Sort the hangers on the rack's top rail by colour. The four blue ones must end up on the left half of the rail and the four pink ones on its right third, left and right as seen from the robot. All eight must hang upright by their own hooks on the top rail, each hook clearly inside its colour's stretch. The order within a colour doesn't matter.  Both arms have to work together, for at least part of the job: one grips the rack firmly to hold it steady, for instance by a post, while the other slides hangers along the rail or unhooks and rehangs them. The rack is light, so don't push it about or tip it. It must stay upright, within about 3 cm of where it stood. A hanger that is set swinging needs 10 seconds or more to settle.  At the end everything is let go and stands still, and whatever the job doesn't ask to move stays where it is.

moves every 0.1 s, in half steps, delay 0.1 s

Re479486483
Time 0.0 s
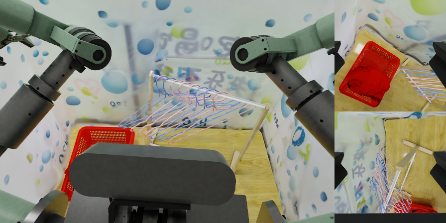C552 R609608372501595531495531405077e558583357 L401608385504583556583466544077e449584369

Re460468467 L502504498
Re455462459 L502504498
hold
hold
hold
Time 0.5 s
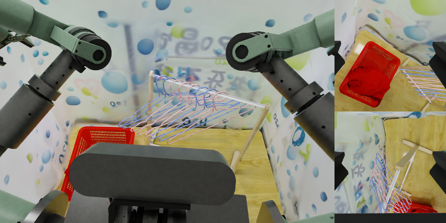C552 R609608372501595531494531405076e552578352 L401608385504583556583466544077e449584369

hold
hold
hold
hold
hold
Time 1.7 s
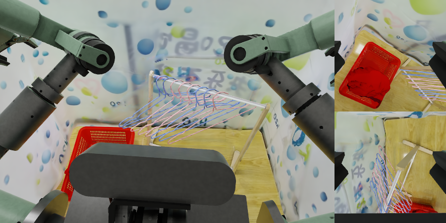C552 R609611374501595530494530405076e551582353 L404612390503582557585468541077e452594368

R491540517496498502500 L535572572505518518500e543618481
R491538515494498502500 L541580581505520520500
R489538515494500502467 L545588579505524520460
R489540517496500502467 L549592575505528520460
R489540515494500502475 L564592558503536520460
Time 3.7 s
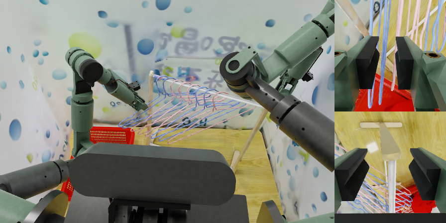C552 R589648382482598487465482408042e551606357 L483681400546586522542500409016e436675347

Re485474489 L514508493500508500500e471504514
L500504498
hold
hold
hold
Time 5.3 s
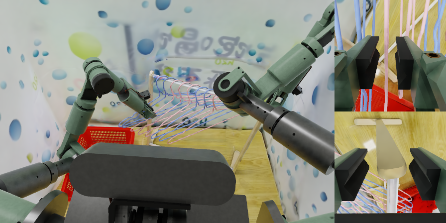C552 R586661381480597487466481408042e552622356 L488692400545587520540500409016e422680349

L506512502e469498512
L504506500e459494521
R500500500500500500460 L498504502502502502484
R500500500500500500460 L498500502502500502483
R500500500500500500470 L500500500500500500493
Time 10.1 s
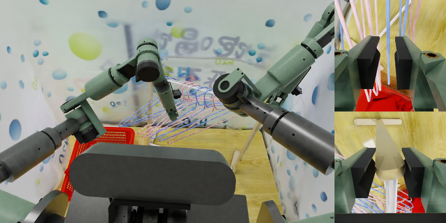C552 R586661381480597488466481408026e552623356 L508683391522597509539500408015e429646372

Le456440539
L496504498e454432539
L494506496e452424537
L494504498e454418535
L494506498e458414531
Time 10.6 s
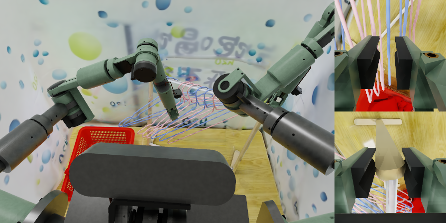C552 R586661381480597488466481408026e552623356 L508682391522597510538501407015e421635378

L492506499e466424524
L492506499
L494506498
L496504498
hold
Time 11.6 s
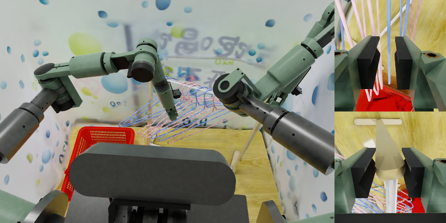C552 R586661381480597488466481408026e552623356 L507683391521597509539500408015e417625382

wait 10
L506512496500498502500
L511524491500496502500
L512530493
L508532499
L502524506
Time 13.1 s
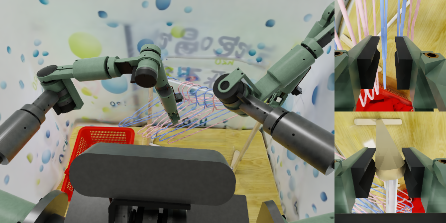C552 R586661381480597488466481408026e552623356 L509688390521597509541500409015e418627381

L499518510
L503520508
L506526502
L504518500
L502508500
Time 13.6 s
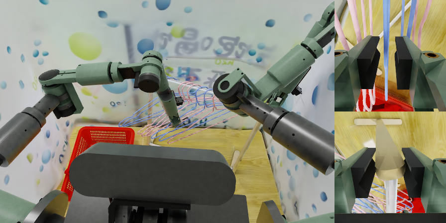C552 R586661381480597488466481408026e552623356 L510694391520597509541500409015e418629380

L500502500500500500485
L500500500500500500485
L500500500500500500492
hold
hold
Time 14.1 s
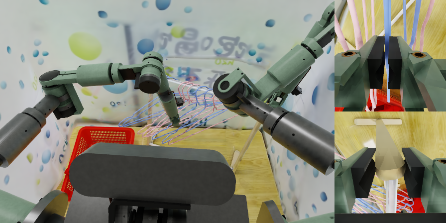C552 R586661381480597488466481408026e552623356 L510694391521597509541500409004e418630380

hold
L498486498
L494474496
L475456490496500506497
L461440483495500510497
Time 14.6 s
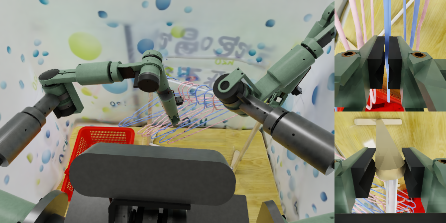C552 R586661381480597488466481408026e552623356 L507689390518598508541500409004e418626381

L448436477495500512497
L436438472493500516497
L426432469491500519497
L424424467493500518497
L422418465493500518497
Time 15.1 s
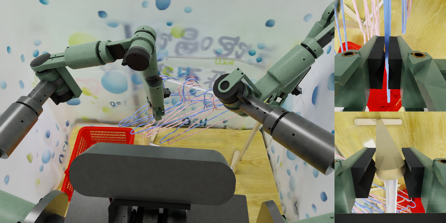C552 R586661381480597488466481408026e552623356 L490671382503600501541500409004e416614383

L418414465491502519497
L418414465491502517497
L417414463493500518497
L418414465493500518497
L416414468491502519497
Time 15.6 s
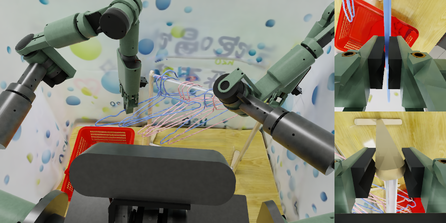C552 R586661381480597488466481408026e552623356 L467648372485599494541500409004e411600384

L412430498493502516497
L408448528495502514497
L412462540495502512497
L423470545495502510497
L446480534497500508497e464474496
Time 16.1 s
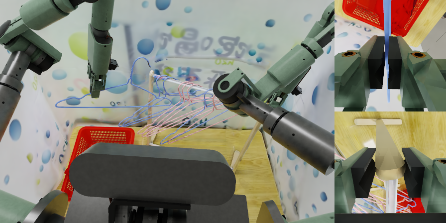C552 R586661381480597488466481408026e552623356 L443634378471595488539500408004e402591384

L467488520e472470496
L485494509
L496498502
hold
hold
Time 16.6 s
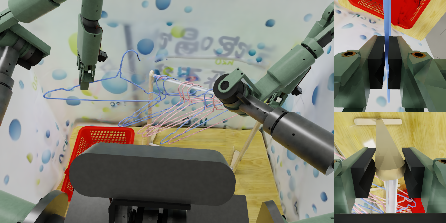C552 R586661381480597488466481408026e552623356 L440633381471595488539500408004e398590384

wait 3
L506510504500502498497
L514520505502502496497
L533542512503500490497
L547564519505500484497
L558580524509500479497e488544507
L564590528509500479497e488552505
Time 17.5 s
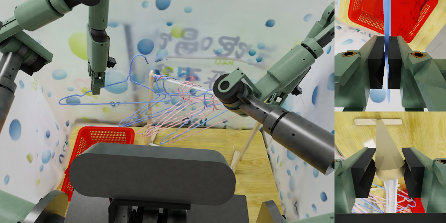C552 R586661381480597488466481408026e552623356 L452648385484598493538499407004e397598384

L566592530509500477497
L568594528509502477497
L568594528509502477497
L568592528509500477497
L566584526509500479497
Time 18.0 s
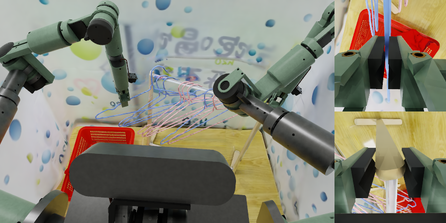C552 R586661381480597488466481408026e552623356 L470673393506600502537500407004e395614385

L564576526507500480497
L564566524505500482497
L562558522507500484497
L547554517505500490497
L531550512502500494497
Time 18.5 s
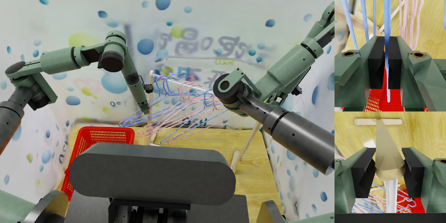C552 R586661381480597488466481408026e552623356 L484688399519598507537500407004e395626383

L518538507
L512528503
L510516499502502498497
L510504497
L520500499504504502497
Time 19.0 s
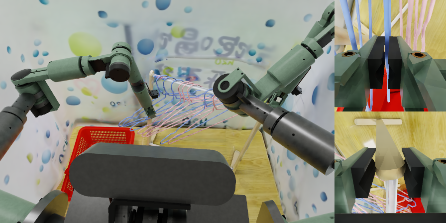C552 R586661381480597488466481408026e552623356 L489694400521597509536500407004e399631382

L530500498506506504497
L534500494506506502497
L534500494504506502497
L532500494502504502497
L530500494504504500497
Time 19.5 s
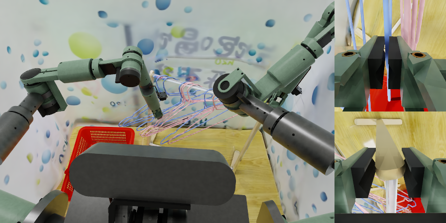C552 R586661381480597488466481408026e552623356 L497694399520597512532505405004e405630382

L522500495
L514500497
L500500498
L486498501498500500497
L470496504494498498497
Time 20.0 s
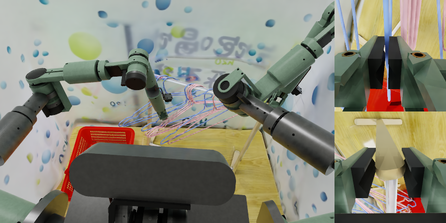C552 R586661381480597488466481408026e552623356 L499694398520597512530506405004e406630382

L458496507492494499497
L456498509492494499497
L456496507492496497497
L472504506
L490514505502498500497
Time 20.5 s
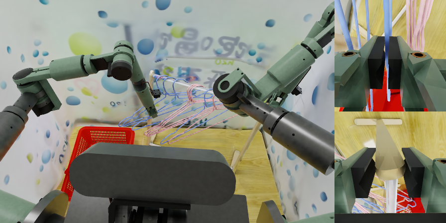C552 R586661381480597488466481408026e552623356 L488694401522597507534499406004e398630382

L500508502502500502514
L500502500500500500508
L500500498500500500507
hold
hold
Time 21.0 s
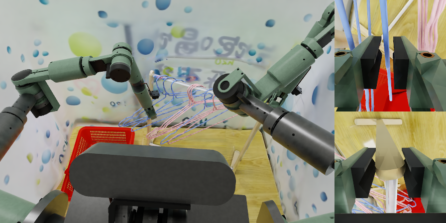C552 R586661381480597488466481408026e552623356 L488695400522597507534500406011e397631382

hold
L498488500
L494476498
L492454497
L491438493
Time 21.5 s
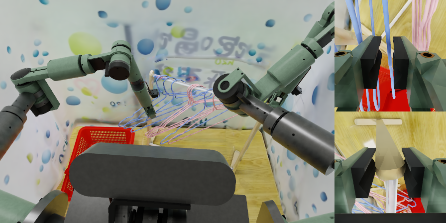C552 R586661381480597488466481408026e552623356 L487690400521597507534500406011e398629383

L529454480502494496500
L564474466504490494500
L581490457504490494500
L585500458505490492500
L584502460505490492500
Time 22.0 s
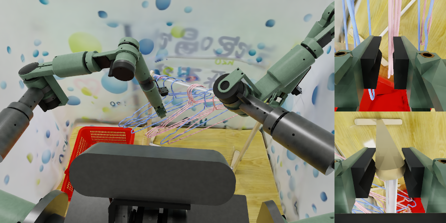C552 R586661381480597488466481408026e552623356 L504683390526596512544500410011e408626383

L578502461504490494500
L554500470502496496505
L533500484502498498505
L514500495502498498505
L504500498
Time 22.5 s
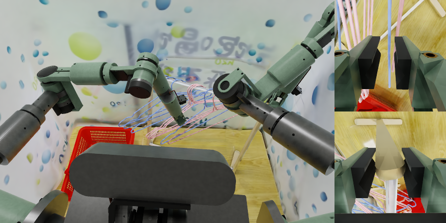C552 R586661381480597488466481408026e552623356 L515683385529594515547500412015e418626381

hold
hold
hold
hold
hold
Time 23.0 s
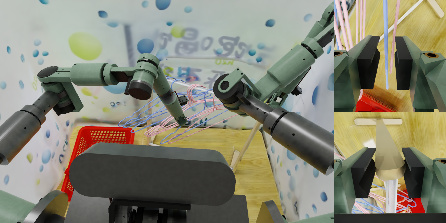C552 R586661381480597488466481408026e552623356 L515683385529594515547500412015e418626381

hold
hold
hold
hold
hold
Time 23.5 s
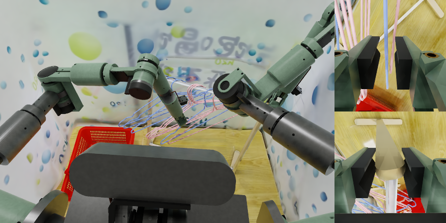C552 R586661381480597488466481408026e552623356 L515683385529594515547500412015e418626381

hold
hold
hold
hold
hold
